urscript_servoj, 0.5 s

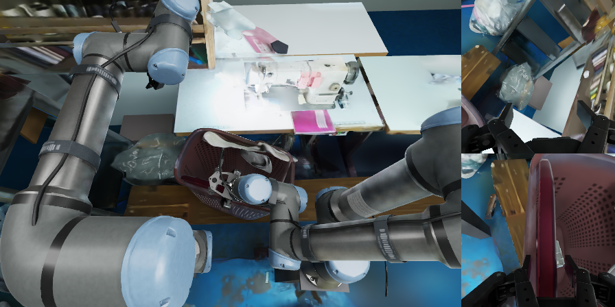R joints -3 -81 -149 -21 72 5, 234 60 132, 32 30 -90, 93 -25 25, 48. L joints -88 -81 -97 -79 125 -129, 471 325 456, 16 58 -80, 68 52 52, 87. Camera -83 22 978, 48 3 -87, 5 -100 0
servoj([-0.0604, -1.4076, -2.5963, -0.3700, 1.2619, 0.0897]) # right
rq_move(115) # right
servoj([-1.5359, -1.4125, -1.6940, -1.3872, 2.1881, -2.2484]) # left
rq_move(1) # left

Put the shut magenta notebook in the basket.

servoj([-0.0524, -1.3227, -2.5699, -0.4836, 1.2599, 0.0978]) # right
rq_move(116) # right
rq_move(0) # left
